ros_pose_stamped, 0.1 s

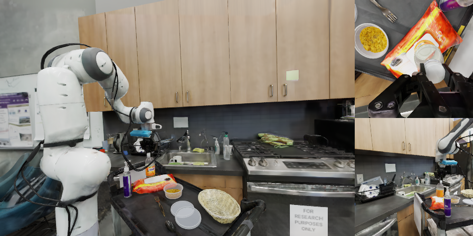R 470 164 225, 3 3 -100, -15 99 2, 35. Camera -176 -538 495, 81 58 -4, 58 -81 -5
pose: {position: {x: 0.4704, y: 0.1644, z: 0.2250}, orientation: {x: -0.074, y: 0.997, z: 0.012, w: 0.014}}
gripper: {position: 0.0345}

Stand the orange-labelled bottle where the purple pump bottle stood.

pose: {position: {x: 0.5120, y: 0.1848, z: 0.2209}, orientation: {x: -0.045, y: 0.999, z: 0.001, w: 0.005}}
gripper: {position: 0.0000}
